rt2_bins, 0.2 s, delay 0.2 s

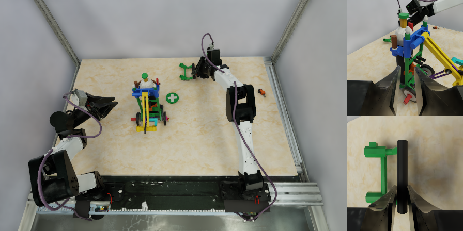R 628 -124 36, 68 41 -61, -1 -83 -56, 16. L 309 228 247, 58 -81 14, -81 -58 0, 23. Camera -158 -46 946, 49 4 -87, 1 -100 -4

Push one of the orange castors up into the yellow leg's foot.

0 128 128 127 129 128 128 255 128 128 128 128 128 128 193
